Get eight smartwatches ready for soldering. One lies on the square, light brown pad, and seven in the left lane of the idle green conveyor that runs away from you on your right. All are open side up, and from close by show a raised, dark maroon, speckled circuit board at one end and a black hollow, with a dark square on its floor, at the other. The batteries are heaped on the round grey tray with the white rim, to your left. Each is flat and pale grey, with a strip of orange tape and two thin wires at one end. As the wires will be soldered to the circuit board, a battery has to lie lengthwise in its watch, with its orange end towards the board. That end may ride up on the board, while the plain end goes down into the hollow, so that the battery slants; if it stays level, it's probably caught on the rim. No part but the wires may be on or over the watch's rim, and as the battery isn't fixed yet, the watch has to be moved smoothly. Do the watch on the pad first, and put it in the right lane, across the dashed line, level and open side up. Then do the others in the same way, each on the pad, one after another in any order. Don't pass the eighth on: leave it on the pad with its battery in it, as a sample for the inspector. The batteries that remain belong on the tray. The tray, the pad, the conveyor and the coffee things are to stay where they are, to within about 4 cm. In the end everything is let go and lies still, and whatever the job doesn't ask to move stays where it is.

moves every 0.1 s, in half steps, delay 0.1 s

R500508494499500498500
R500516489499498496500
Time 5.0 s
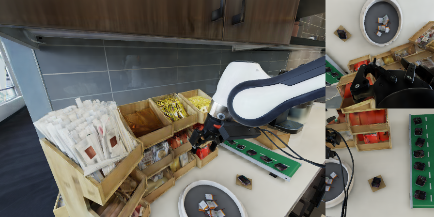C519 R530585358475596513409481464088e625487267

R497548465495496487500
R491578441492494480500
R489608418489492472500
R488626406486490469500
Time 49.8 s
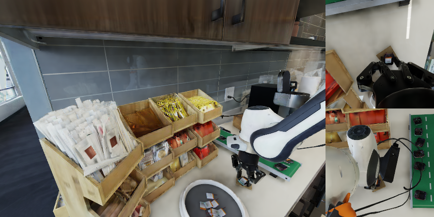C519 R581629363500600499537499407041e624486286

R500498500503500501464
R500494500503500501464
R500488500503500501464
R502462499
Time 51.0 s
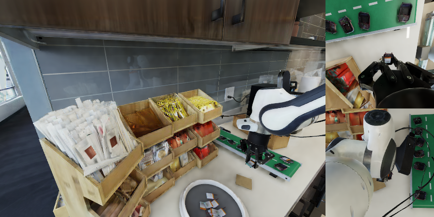C519 R595613372497600500535501406036e634487277

R664504604499502492490
R662508610498502490490
R658510609498502490490
R634510597496502491490
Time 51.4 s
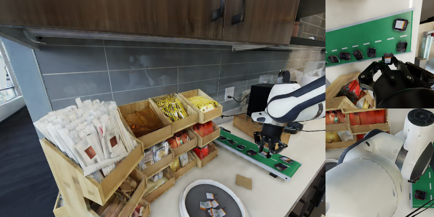C519 R620611386496600501533503406036e633487282

R614510586496502491490
R576518560496502491490
R547526542497500493490
R524538523497500493490
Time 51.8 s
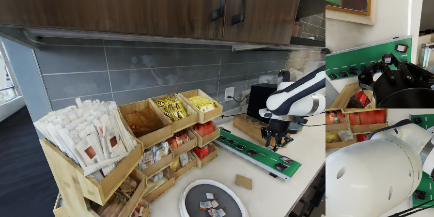C519 R635612396497600501531502405036e628487292

R515548516498500494490
R512544514
R510540515
R510530515
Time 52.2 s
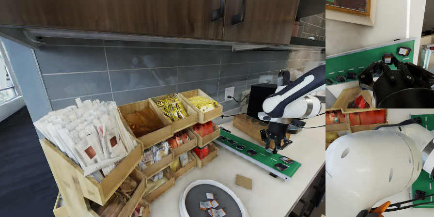C519 R636617397498600499532500405036e625488298

R510524513
R508518514
R508514514
R507512512
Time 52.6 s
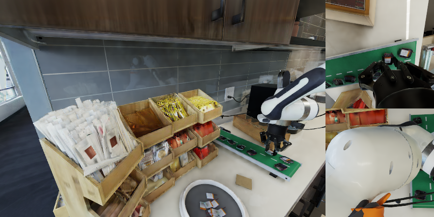C519 R637619397498600498532499405036e623489300

R507510512
R507510512
R507510512
R506510510
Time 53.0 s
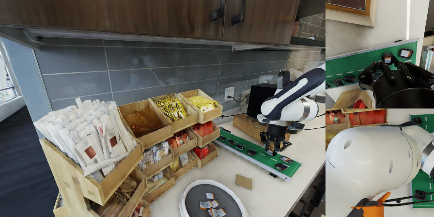C519 R637620398499600499532500405036e623489300

R505508507
R501504504
hold
hold
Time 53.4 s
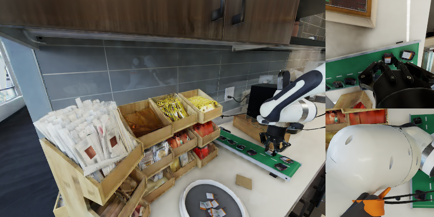C519 R638621399500600500531500405036e622489302

hold
R500498500500500500514
R500498500500500500513
R500488500500500500513
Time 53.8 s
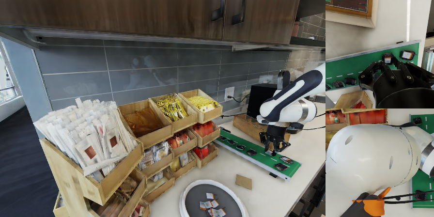C519 R637621399500600500531500405038e622489302

R500478500500500500508
R499458498
R499440492
R493444471
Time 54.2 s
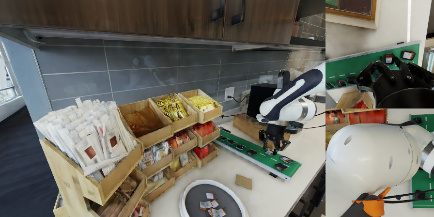C519 R638619401500600501532501405049e622489301

R488456449
R476472408
R464486372
R456492352
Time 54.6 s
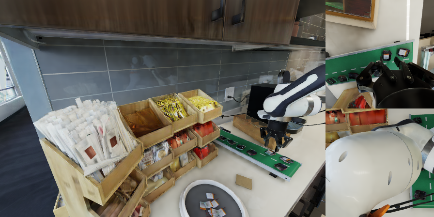C519 R637614397502600501532500405049e627488294

R452490347
R459488376
R469488407
R482490438
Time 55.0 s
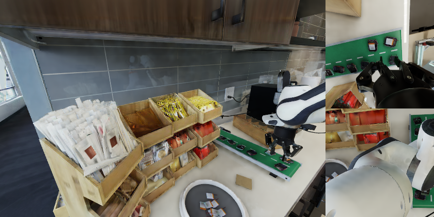C519 R631614381501600500532500405049e634487279

R490494459
R496496469
R499498475
R498500479
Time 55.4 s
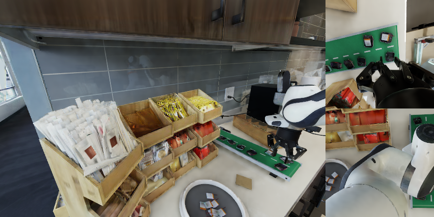C519 R630613376500600501532501405049e637488273

R499498486
R499498492
hold
hold
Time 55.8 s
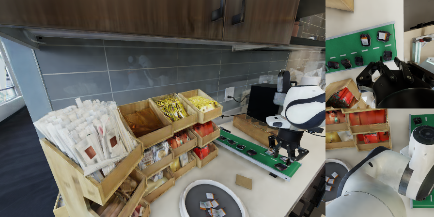C519 R630613374500600500531500405049e638488271

hold
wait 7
R502506499500502500507
R503512497500504500507
R503524497500504500506
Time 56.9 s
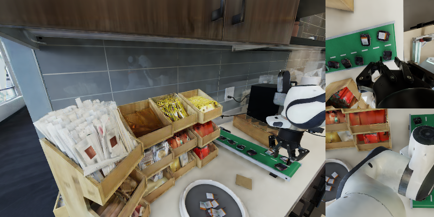C519 R630612374500600500531500405053e638488270

R502536499
R501536502
R499534507
R497524508
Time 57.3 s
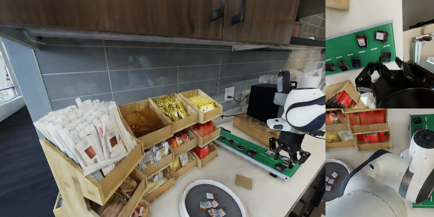C519 R630616372500600499530499405056e637488272

R496514510
R494514511
R494516511
R493522509
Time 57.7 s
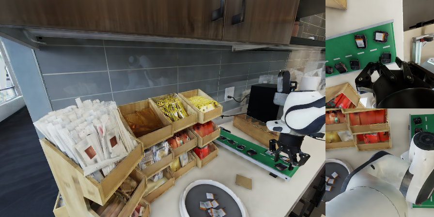C519 R631618372501600499530498404056e636488274

R493526509
R491520510
R491514510
R489510511
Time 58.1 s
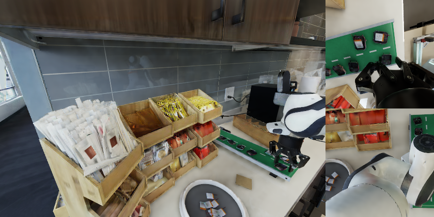C519 R631620372501600499529498404056e636487275

R489506511
R489506511
R490506506
R493504503
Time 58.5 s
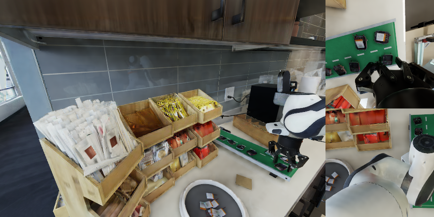C519 R631621373501600500529500404056e636487276

R494502502
hold
hold
hold
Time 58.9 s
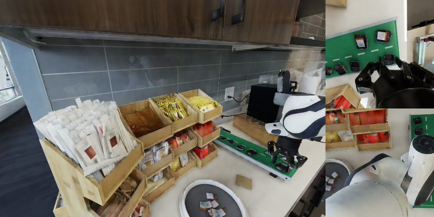C519 R630621373500600500529500404056e636487277

hold
R500500500500500500460
R500500500500500500460
R500500500500500500460
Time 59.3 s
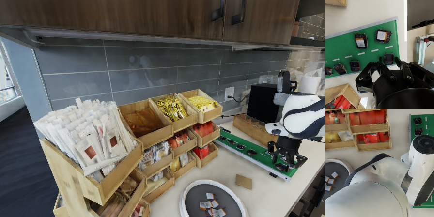C519 R630621373500600500530500405048e636487277

R500500500500500500460
R502488499500500500464
R502478499500500500464
R500456500500500500464
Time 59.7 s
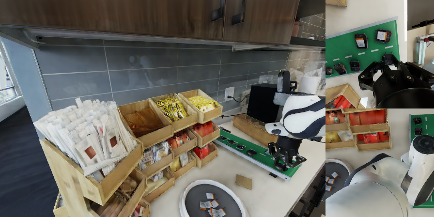C519 R630621373500600500530500405036e636487277

R500434500
R477438492497506499490
R457450485499510498490
R409468472499522496490
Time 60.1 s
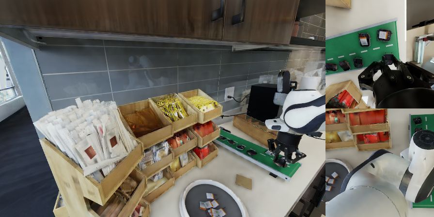C519 R628616374499600501529501404036e637488273

R368480460497532497490
R332490451497540497490
R317492446497544497490
R328498448497542497490
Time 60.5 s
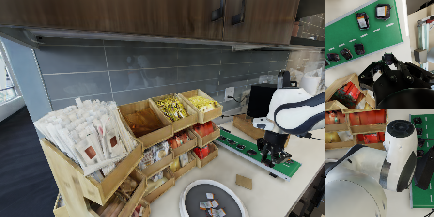C519 R608614371499600501516501401036e635488271

R346502454497540499490
R397528468499530498490
R439554481499522496490
R475576493499514496490
